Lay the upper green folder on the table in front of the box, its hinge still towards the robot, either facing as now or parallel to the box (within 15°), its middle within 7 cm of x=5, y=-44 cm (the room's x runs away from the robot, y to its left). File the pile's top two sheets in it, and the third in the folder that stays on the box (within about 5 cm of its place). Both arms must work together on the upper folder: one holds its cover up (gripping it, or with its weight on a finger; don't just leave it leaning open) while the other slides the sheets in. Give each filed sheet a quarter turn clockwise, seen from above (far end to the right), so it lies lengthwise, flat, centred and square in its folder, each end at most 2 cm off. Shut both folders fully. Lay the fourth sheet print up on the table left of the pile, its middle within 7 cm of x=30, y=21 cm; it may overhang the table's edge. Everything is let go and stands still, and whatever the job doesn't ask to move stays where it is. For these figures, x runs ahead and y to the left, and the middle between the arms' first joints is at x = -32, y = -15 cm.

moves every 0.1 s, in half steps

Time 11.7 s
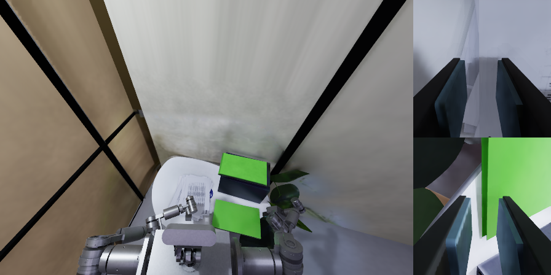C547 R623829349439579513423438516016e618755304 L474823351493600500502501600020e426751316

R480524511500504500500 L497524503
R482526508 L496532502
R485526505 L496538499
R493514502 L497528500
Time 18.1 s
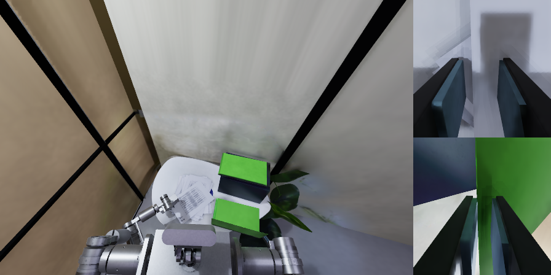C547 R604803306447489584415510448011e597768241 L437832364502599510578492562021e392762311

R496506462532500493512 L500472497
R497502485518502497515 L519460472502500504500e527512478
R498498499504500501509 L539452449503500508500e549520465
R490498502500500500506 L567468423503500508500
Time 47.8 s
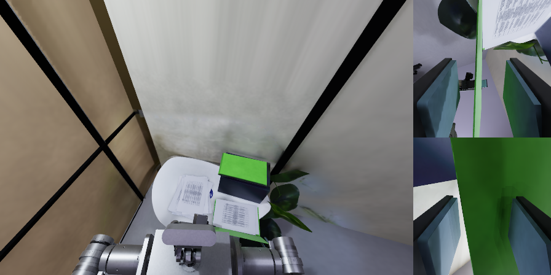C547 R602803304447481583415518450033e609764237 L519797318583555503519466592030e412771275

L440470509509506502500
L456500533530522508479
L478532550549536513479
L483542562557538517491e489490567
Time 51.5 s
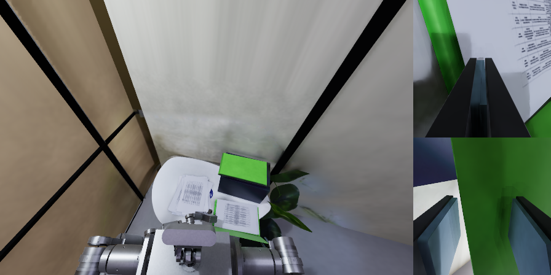C547 R602803304447481583415518450033e608764237 L526830346566573519573443462000e425761300

R502496507492500501500 L467460498495490503500
R504494517485500503500 L450444499490480505500e475528447
R502492531471500506500 L445456508485462508519e504522432
R506490548457500507500 L444474515475444510519
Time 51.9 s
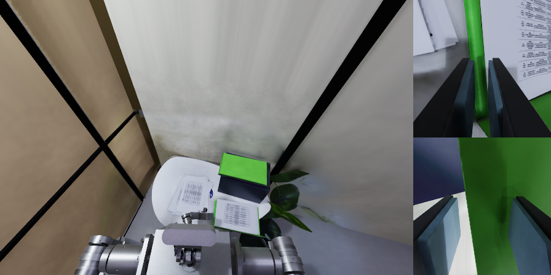C547 R604802310448494585415505448033e604762230 L515822347556579525583446484014e422765292

R505492555447498509500 L442480518474440512511
R507498562443498511500 L436482519475440513500
R509508569438498510500 L423490518475442513500
R511516573433498511500 L413496518475442513500
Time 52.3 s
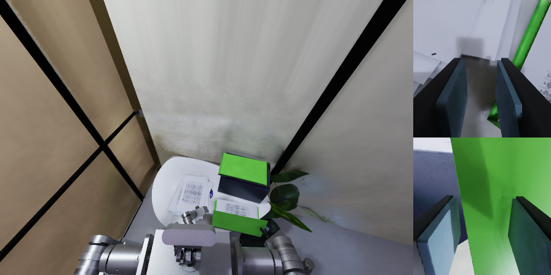C547 R606804324447528580416472453033e608757225 L499820350535589529584457533019e425764290

R511524570434498512500 L408498518475440513500
R510532564437498509500 L406498519475442513500
R511540560440498509500 L404498520475442513500
R511546555441498510500e573500614 L404498520477442514500
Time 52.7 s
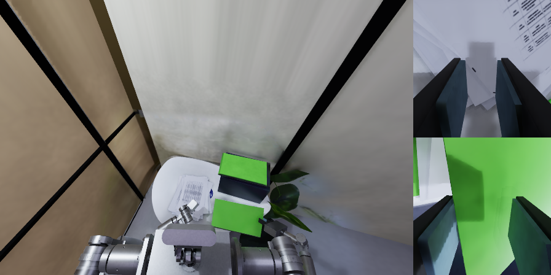C547 R608812337442557558420446473033e627753239 L478820354512597522563475574019e424763295

R512548545445498508500 L405500518477442514500e488486548
R512544542451498508500 L405500518475440513500e487484552
R509542532457498507500 L404504520475442513500
R508536528462500507500 L411510518477446514500
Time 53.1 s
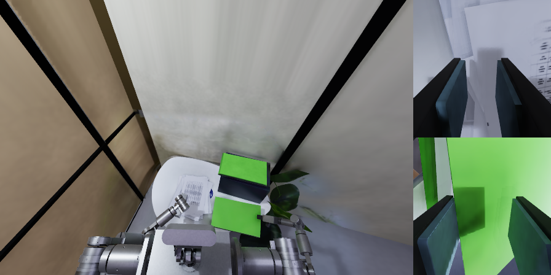C547 R609822344437570533425434495033e634754262 L458821357495600505526496597019e422760304

R503532521468500507500 L447520512487468509500
R503530518472500505500 L483524507496490502500e471498528
R502522513479500503500 L494514500e462500525
R501514508486500504500 L492502503
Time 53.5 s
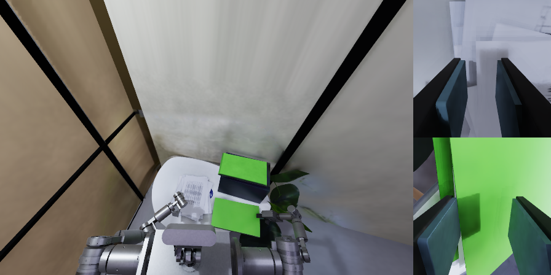C547 R610828346434573519427432508033e634753278 L453824358493600500516501599019e418759309

R514506502493500502489
R528498498498500499489
R548482491500500500495 Le475496523
R563470486 Le467494529
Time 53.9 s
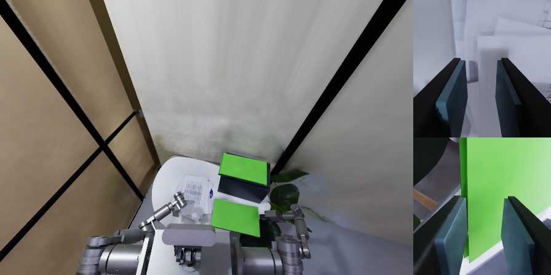C547 R617826344434573517427432509023e636750280 L453824358493600500516501599019e416758311

R544426498512492492500 L495500503
R516388509522482484500
R500386521538464472500
R493392539550452461500 Le478492523
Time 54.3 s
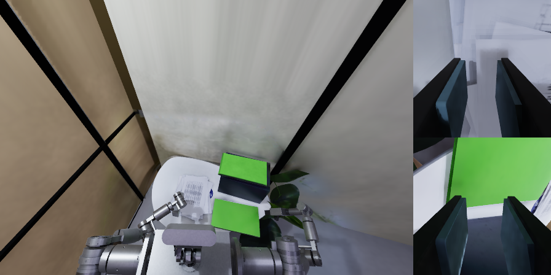C547 R620804348442578522419445480022e643745273 L453824358493600500516501599019e415758312

R489394546551450459500e514486493 Le478492523
R491394547551448459500e510486506 L496500502
R489394549552448458500
R491394547549448455500
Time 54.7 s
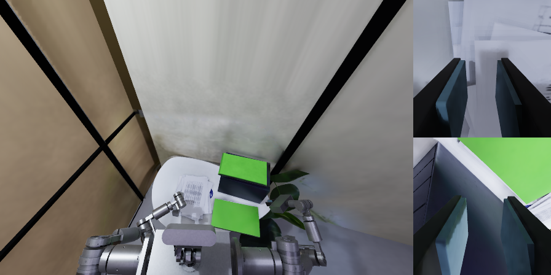C547 R618782358457584534425488435022e647741274 L453824358493600501516501599019e413757314

R491396547545448454500
R491396550545448454500
R499416562545448451500
R507436575543448450500 Le491496511
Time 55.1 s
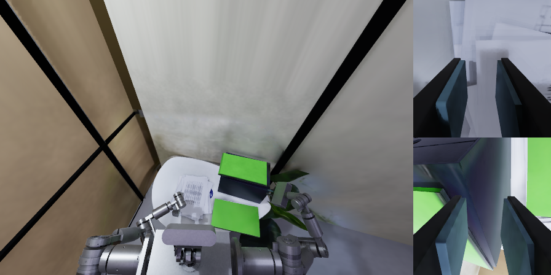C547 R617763370472583548460535415022e649735282 L453824358493600500516501599019e412757315

R518462589542450449500 Le491496511
R526480602542450449500
R527490603539450446500
R529494604537454445500
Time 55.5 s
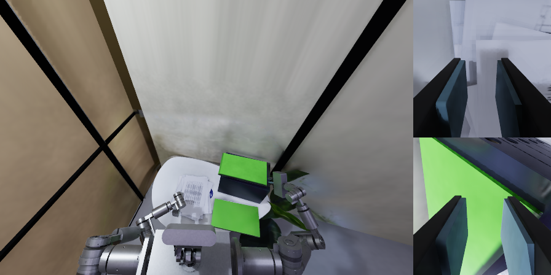C547 R623758392483575564514567427022e647733290 L453824358493600500516501599019e411757316

R530498606536456444500e479508537
R530498606535456441500e477508536
R527498606535456441500
R530498606534458439500
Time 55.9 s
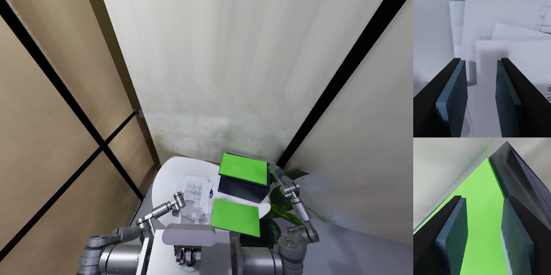C547 R630757415490560579565564459022e643734298 L453824358493600500516501599019e411757316

R527512600528468450500
R524524595523476461500
R515526566513486479500
R508522536502498494500
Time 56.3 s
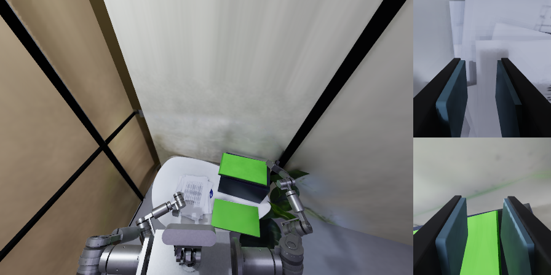C547 R635762431491552585583551478022e639733306 L453824358493600500516501599019e411757316

R501512517
R499502504
hold
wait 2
R500508500 L502512501
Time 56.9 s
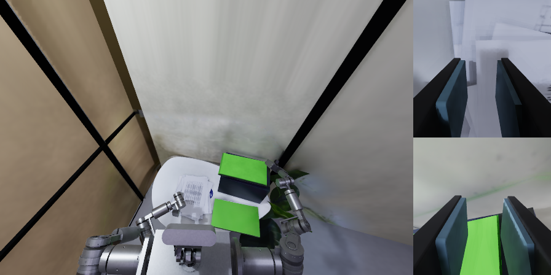C547 R634763433491552585583551478022e637733308 L453824358493600501516501599019e411757316

R502518501 L502524501
R503520500 L500532500500498500500
R501520498 L500536500
R501512498 L498528499
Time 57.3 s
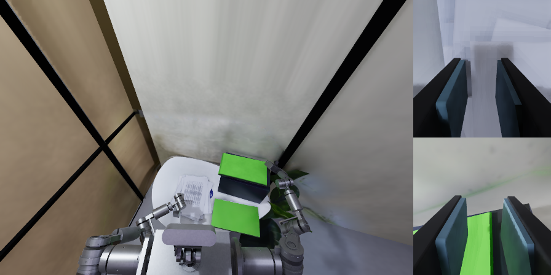C547 R635766433491551585583550478022e637734308 L453831359493600501515500599019e411757316

R500504500 L498518499
L498510499
hold
L500500500500500500481
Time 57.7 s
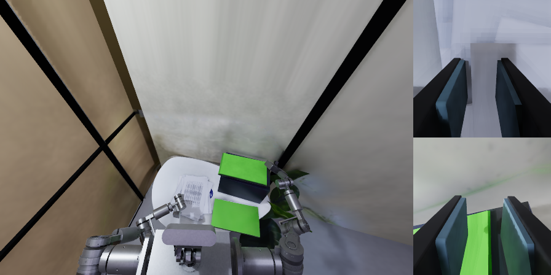C547 R635767433491552585583550478022e636734308 L453833358493600501515500599014e411757315

L500500500500500500481
L500500500500500500492
L500500500500500500493
L500500500500500500493
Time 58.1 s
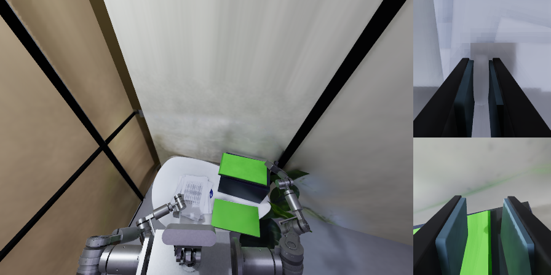C547 R635767433491552585583550478022e636734308 L453833358493600501515500599009e411757315

hold
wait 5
R500504500
R500506500
R500504500
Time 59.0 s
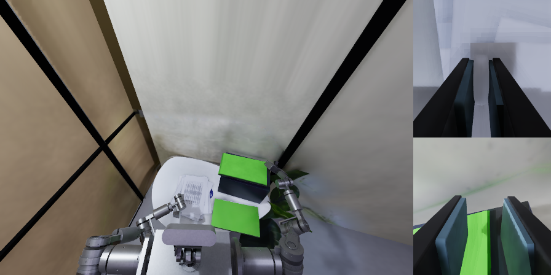C547 R635767433491552585583550478022e636734308 L453833358493600501515500599009e411757315

R501504498
R500506500
R500506500
R500504500
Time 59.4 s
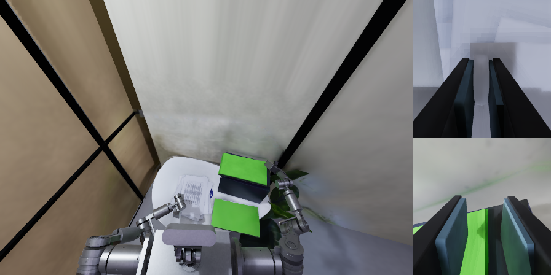C547 R635768433491551585584550478022e636734308 L453833358493600501515500599009e411757315

R498506499
R500504500
R500500500
hold
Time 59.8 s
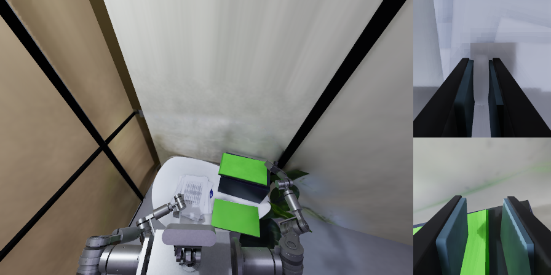C547 R635768433491551586584550479022e636734308 L453833358493600501515500599009e411757315

hold
hold
R494500500
R489500504
R486500504
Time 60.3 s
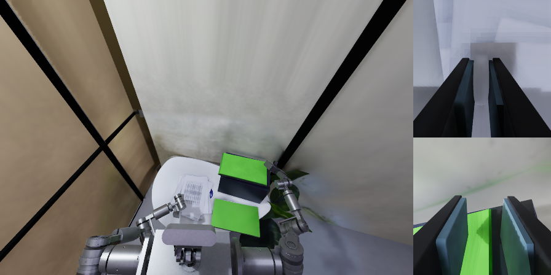C547 R634768433492551586584550478022e635735308 L453833358493600501515500599009e411757315

R485500503
R490500502500500500495
R496500502499500502495
R500500500500500500495
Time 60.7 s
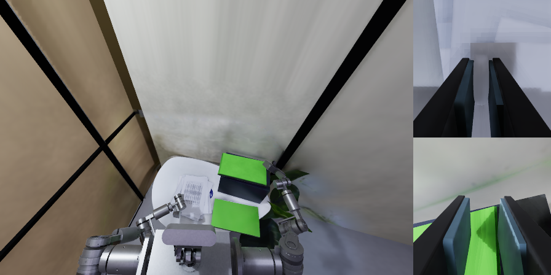C547 R632768434491551585584550478017e635735308 L453833358493600501515500599009e411757315

R500498500500498500495
R500500500500500500495
R500498500502500501495
R498500499500498500495
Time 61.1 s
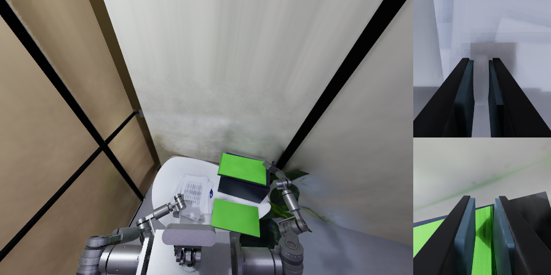C547 R632768434491551585583551478011e635735308 L453833358493600501515500599009e411757315

R500500500500500500495
R500500500500500500495
R500500500500500500495
R500500500500500500495
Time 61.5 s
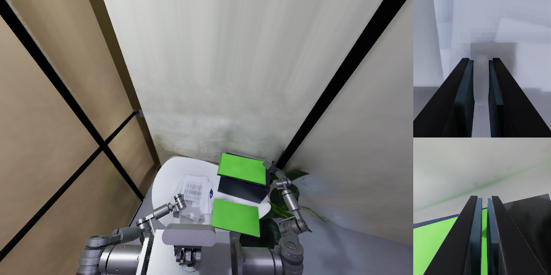C547 R631768434491551586583551479001e635735308 L453833358493600501515500599009e411757315

hold
hold
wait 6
R502494501
R503488500
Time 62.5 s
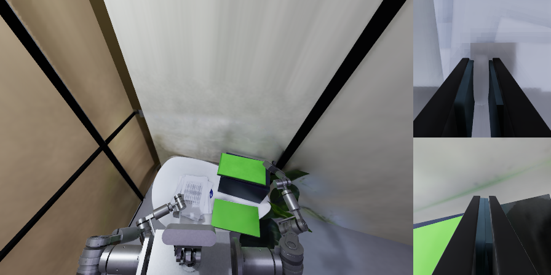C547 R632768434491552585583551478000e635735308 L453833358493600501515500599009e411757315

R504482498502500507500
R507476498507500514500
R508484497510502522518
R508494497510502528518
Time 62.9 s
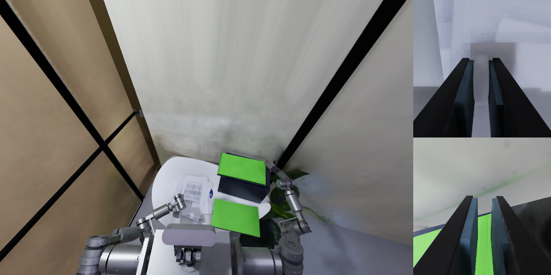C547 R632765433484546587576562481013e637735307 L453833358493600501515500599009e411757315

R505500497509500521509
R506498500505502512500
R503498500502502507500
hold
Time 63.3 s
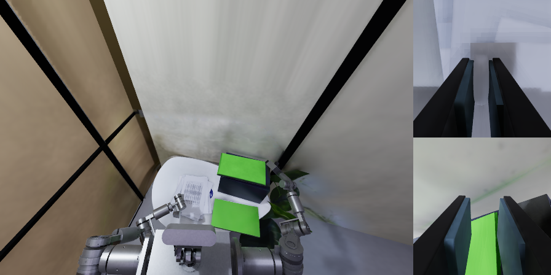C547 R633765433481542589571569483017e637735305 L453833358493600501515500599009e411757315

hold
hold
R500502500
R499504502
R497506500
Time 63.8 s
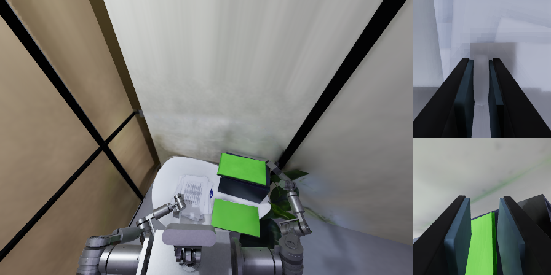C547 R633765433481542589571569482017e637735305 L453833358493600501515500599009e411757315

R498506499
R500506500
hold
R499502502e508488499
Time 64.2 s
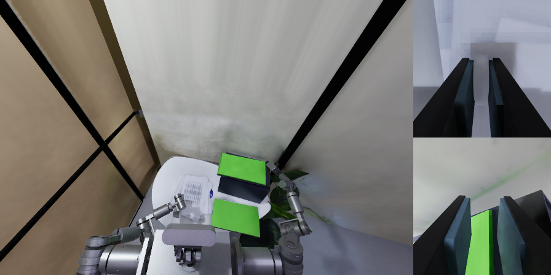C547 R633767433481542589571569483017e637736305 L453833358493600501515500599009e411757315

R500504500e510488501
R501506498
hold
R500502500
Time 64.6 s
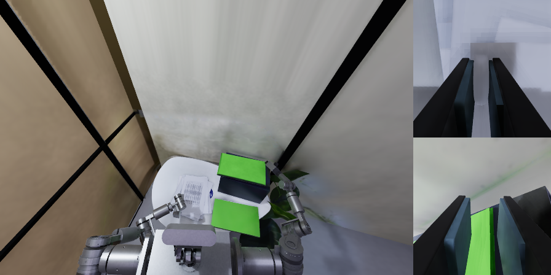C547 R632767433481542589570569483017e638735305 L453833358493600501515500599009e411757315

R502504501
R502504501
R500504500
R500504500
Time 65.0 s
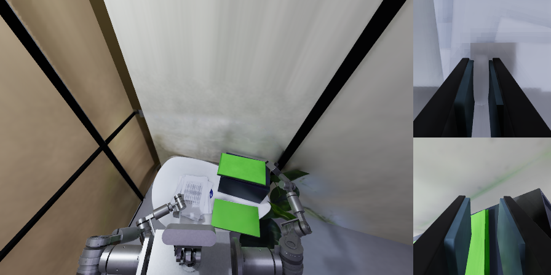C547 R633768433482541589571569483017e638735305 L453833358493600501515500599009e411757315

R500504500e507490501
R500500500
R500500500
hold
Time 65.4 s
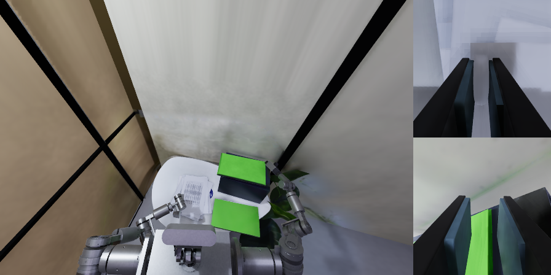C547 R633768433481541589570569483017e638733305 L453833358493600501515500599009e411757315

R500498500
hold
hold
R496500499496498486500
R492498501490496472500
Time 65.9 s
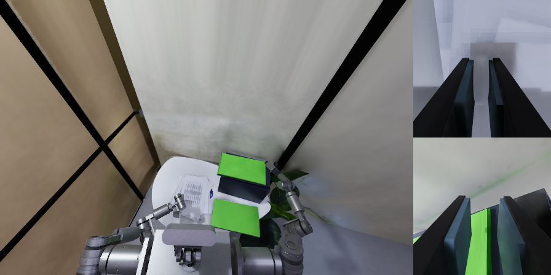C547 R632768433484544588575563482017e638733306 L453833358493600501515500599009e411757315

R490498502489498467506
R489496504492500467506
R490498502495500475500
R490500502496500483500
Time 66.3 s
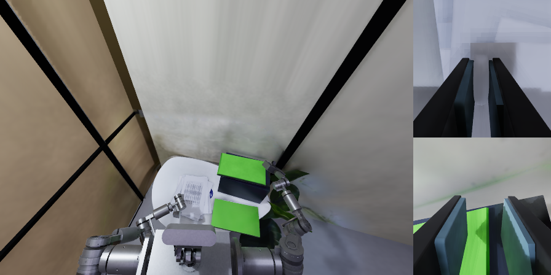C547 R632768433495552585587544478023e637732308 L453833358493600501515500599009e411757315

R492500503498500493500
R490498502
R493498502
R494498500
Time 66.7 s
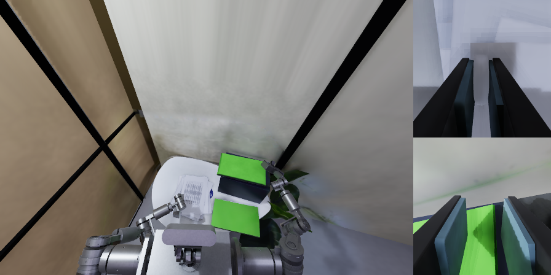C547 R630768433495553585588543478023e636733308 L453833358493600501515500599009e411757315

R496498502
R496496502
R497494500
R497496500
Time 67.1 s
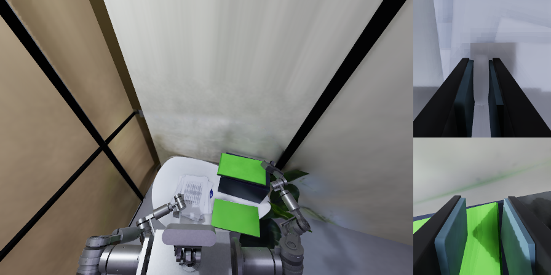C547 R629768433495553585588543478023e636733308 L453833358493600501515500599009e411757315

R496496502
R499494502
R497494500
R497494500
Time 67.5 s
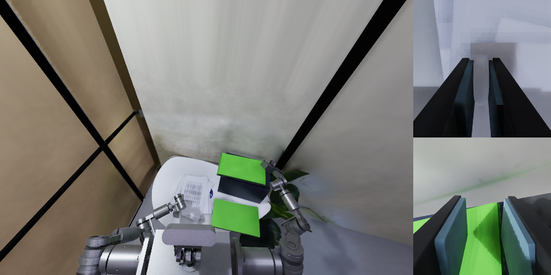C547 R629767433495553585588543478023e636733309 L453833358493600501515500599009e411757315

R499496502
hold
hold
hold
hold
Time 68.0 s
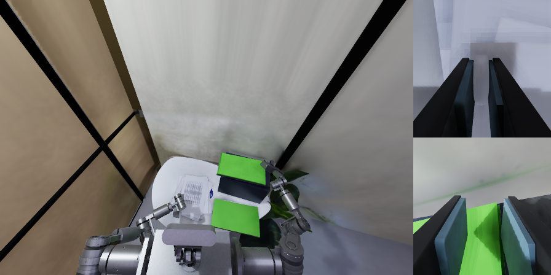C547 R628767434495553585588543478023e636733309 L453833358493600501515500599009e411757315

R500498500500500503500
R500498500502500507500
R500498500505500512500
R501498498506500518500
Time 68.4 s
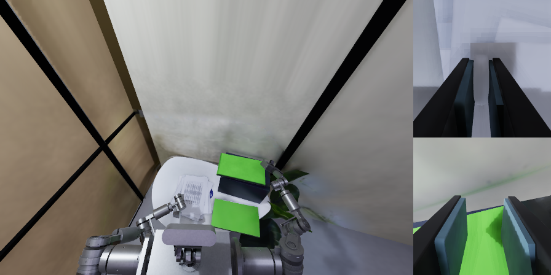C547 R627766434491550586584550480023e637733308 L453833358493600501515500599009e411757315

R504498498506500521500
R503496500507500522500
R503496500507502522500
R504496498506502521500
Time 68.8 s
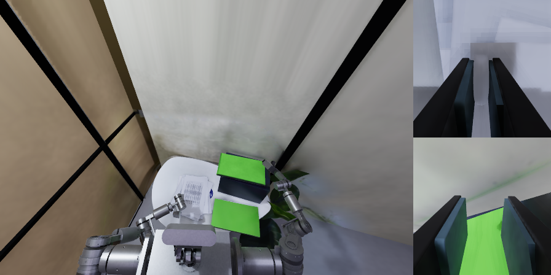C547 R627765434483544588575564482023e638733306 L453833358493600501515500599009e411757315

R503498497503500515500
R503498500501500511500
R502498501502502507500
hold
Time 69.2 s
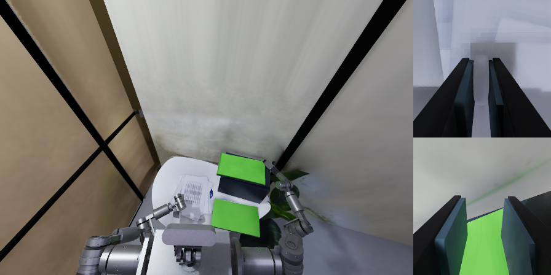C547 R628765434481542589571569483023e639732306 L453833358493600501515500599009e411757315

hold
hold
hold
R503500500498500493500
R504500498496500483500
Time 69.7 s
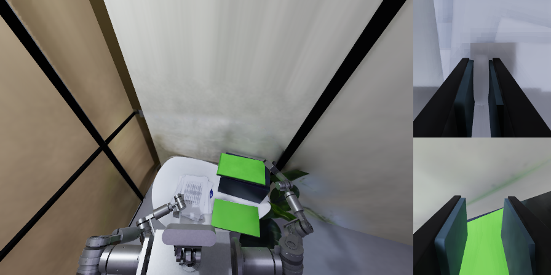C547 R629765434483543589573566482023e639732306 L453833358493600501515500599009e411757315

R503498500494498474506
R501498498492498469506
R499500502490500465508
R495504503489500461506
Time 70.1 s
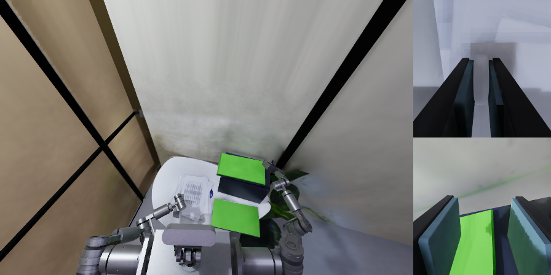C547 R630766433495552585587544478033e637732308 L453833358493600501515500599009e411757315

R489504504490498465507
R489506504491498468505
R492506503494500476500
R493502502498500487500
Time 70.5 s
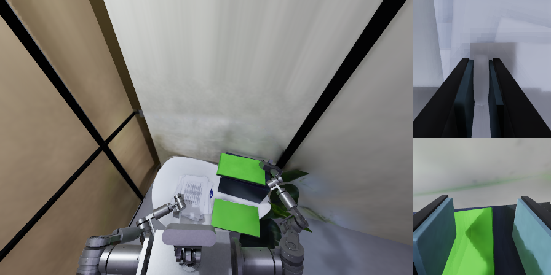C547 R629767434506557582594524476039e634732311 L453833358493600501515500599009e411757315

R497502500
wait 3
R500502500
R500504500
R498506499
